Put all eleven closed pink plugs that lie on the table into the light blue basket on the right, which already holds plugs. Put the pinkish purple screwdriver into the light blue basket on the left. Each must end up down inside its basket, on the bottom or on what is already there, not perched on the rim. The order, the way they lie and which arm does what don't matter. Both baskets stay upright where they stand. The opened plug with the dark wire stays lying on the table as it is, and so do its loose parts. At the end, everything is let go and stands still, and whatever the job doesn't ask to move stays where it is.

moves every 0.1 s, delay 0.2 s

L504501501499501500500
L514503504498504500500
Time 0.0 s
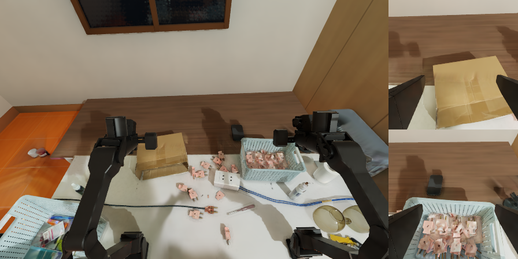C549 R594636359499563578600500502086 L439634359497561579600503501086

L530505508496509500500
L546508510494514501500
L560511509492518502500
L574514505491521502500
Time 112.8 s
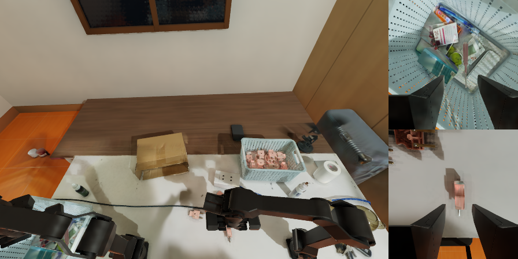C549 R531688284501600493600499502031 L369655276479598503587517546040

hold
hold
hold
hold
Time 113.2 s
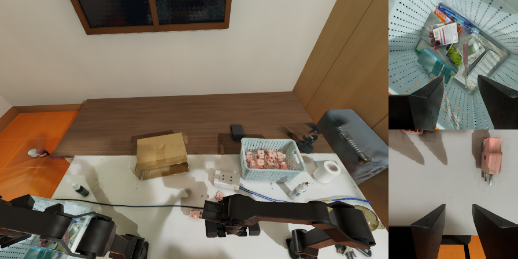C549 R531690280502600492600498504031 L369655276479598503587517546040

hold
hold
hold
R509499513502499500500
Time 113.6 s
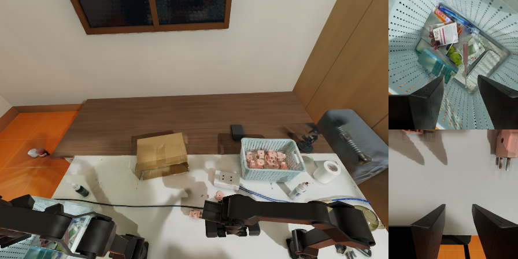C549 R531690280502600492600498504031 L369655276479598503587517546040

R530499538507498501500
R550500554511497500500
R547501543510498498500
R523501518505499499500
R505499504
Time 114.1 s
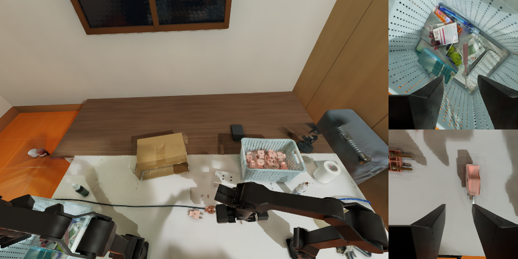C549 R543690295502600501600498506031 L369655276479598503587517546040

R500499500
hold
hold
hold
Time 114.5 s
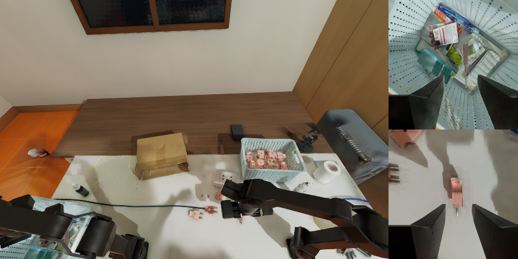C549 R546690298502600504600498507031 L369655276479598503587517546040

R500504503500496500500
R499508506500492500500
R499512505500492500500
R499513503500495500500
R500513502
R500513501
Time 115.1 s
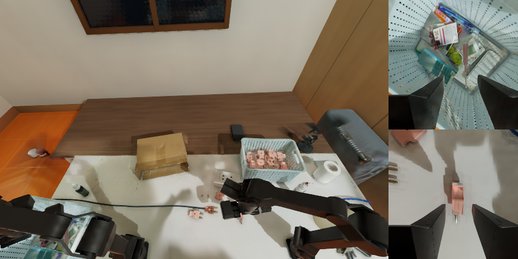C549 R546694299501600504599498515031 L369655276479598503587517546040

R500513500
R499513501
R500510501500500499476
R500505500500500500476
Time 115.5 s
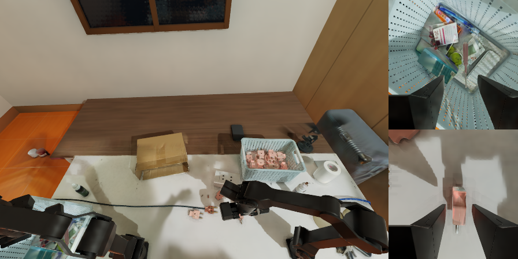C549 R546699300501600504599498515031 L369655276479598503587517546040

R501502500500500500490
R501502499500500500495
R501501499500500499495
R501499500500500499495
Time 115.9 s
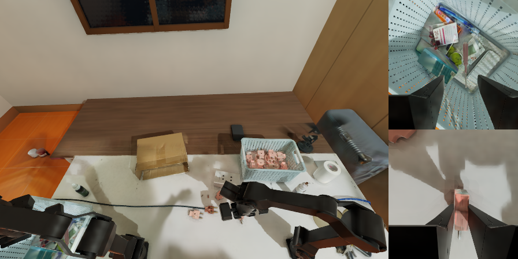C549 R546700300501600504599499515012 L369655276479598503587517546040

R501494499
R501490499
R500480499
R500473499
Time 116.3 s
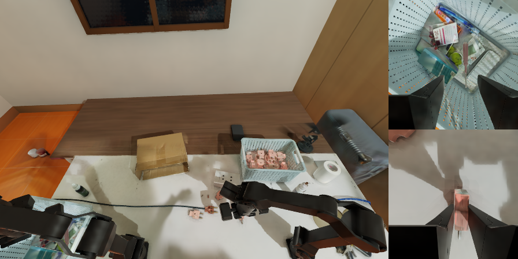C549 R546699300502600504599498516012 L369655276479598503587517546040

R502464505501501501490
R505459511502502502490
R510459524503504503490
R514463534504505503490
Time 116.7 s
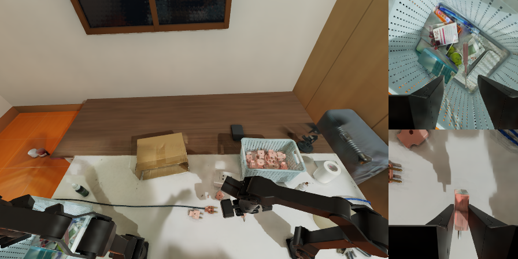C549 R546688300501600505599498514012 L369655276479598503587517546040

R516466540505507503490
R515467540506506503490
R516469540506505503490
R516468541506504503490
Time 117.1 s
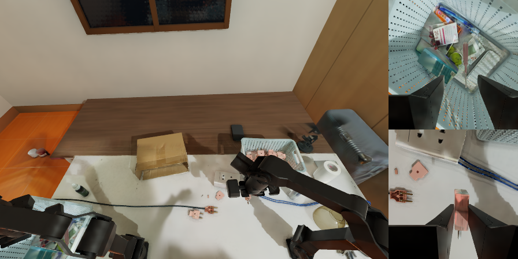C549 R551673314497599510600503506012 L369655276479598503587517546040

R516468541506503502490
R516469541505502501490
R516469540505501501490
R515469540506500501490
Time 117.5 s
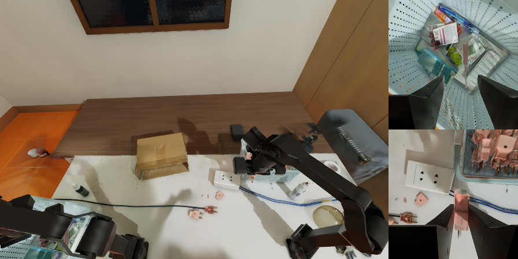C549 R557661331494598519600506501012 L369655276479598503587517546040

R514471537506500501490
R513473533505499501490
R511477528504499501490
R510480526504498500490
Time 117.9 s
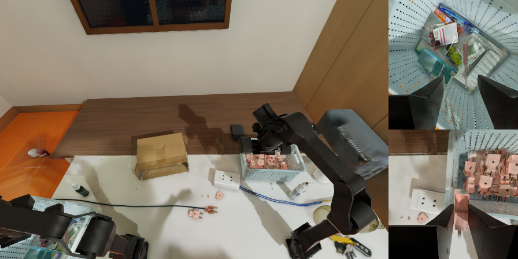C549 R562649346492596526600507501012 L369655276479598503587517546040

R505489515
R502497504
hold
hold
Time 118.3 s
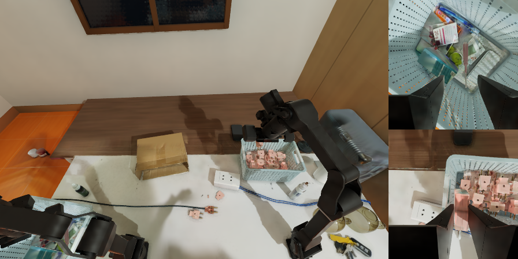C549 R565643355491595530600508504012 L369655276479598503587517546040

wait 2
R500512507497501500490
R502542522491503497490
R505577533485505495490
R510600533481506494490
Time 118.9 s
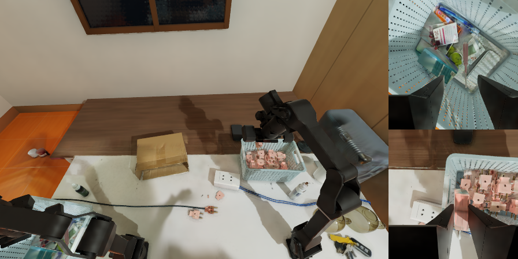C549 R565644355491595529600508504012 L369655276479598503587517546040

R513597523482505495490
R511568511488503496490
R505529503495501498490
R501505501
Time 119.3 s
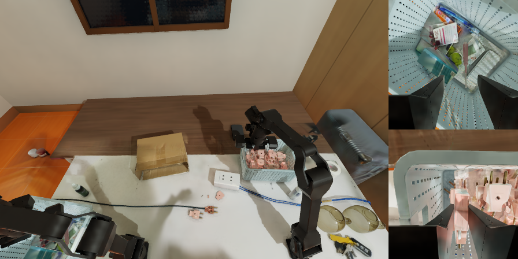C549 R569682367501600504600499495012 L369655276479598503587517546040

hold
hold
hold
R500502500
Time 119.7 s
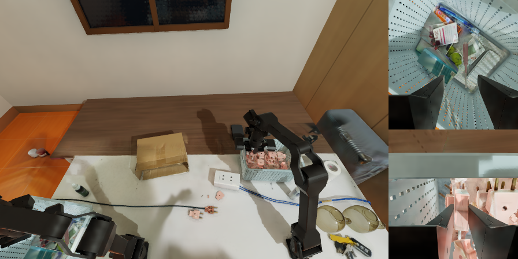C549 R569686367502600502600498494012 L369655276479598503587517546040

R500505500
R501504499500500500514
R500502500500500500513
R500500500500500500512
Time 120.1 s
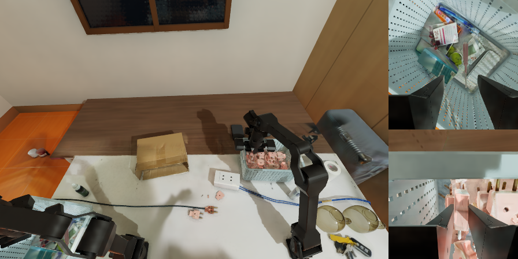C549 R570687367502600502600498494012 L369655276479598503587517546040

R500499500
R500487500
R500476499500502500500
R499470498501509501500
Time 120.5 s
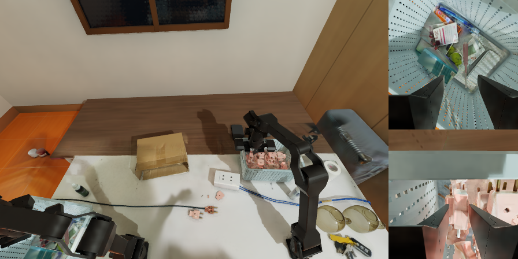C549 R569687368502600502600498494023 L369655276479598503587517546040

R498470496502514502500
R492470493503516503540
R488470489502516503540
R483473485502516503538
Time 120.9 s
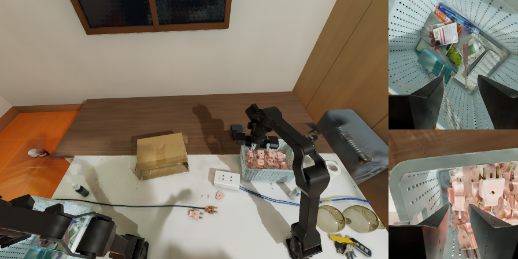C549 R569675366501600504598500481030 L369655276479598503587517546040

R480475482503515503517
R481480482502513503505
R483482484502511503500
R490491491501506502500
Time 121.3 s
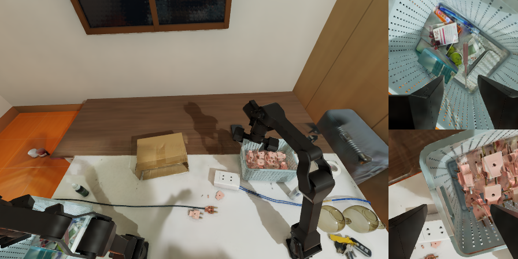C549 R562665360498600507592504461075 L369655276479598503587517546040

R497496497
hold
hold
hold
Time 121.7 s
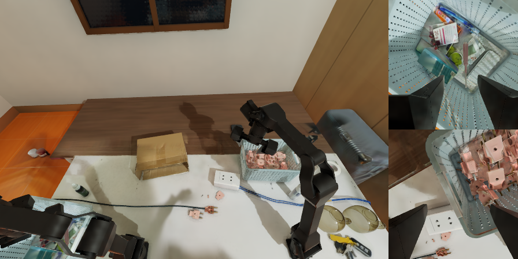C549 R559661356497600508589507454075 L369655276479598503587517546040

hold
R494502498
R479505494499498501500
R459511485497495501500
R441515476496493501500
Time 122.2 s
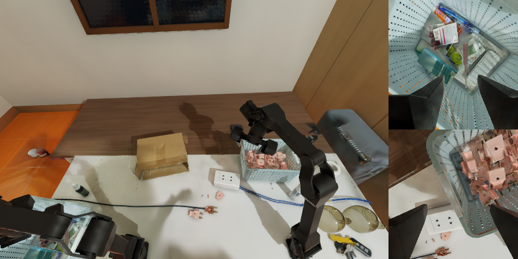C549 R557662356497600508589506455075 L369655276479598503587517546040

R429520465495492501500
R423522453495491501500
R423523441495491500500
R428524432495491499500
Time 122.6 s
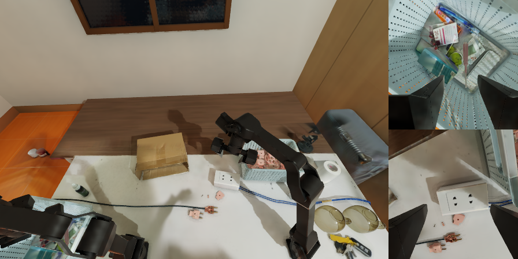C549 R537667347496600503593505462075 L369655276479598503587517546040

R437524428495491499500
R449522428495492498500
R461519435496493498500
R474514449497495498500
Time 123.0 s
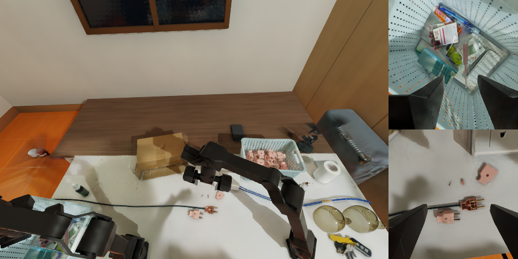C549 R507678316498600495597501476075 L369655276479598503587517546040

R486508469499497499500
R495504488
R499500498
hold
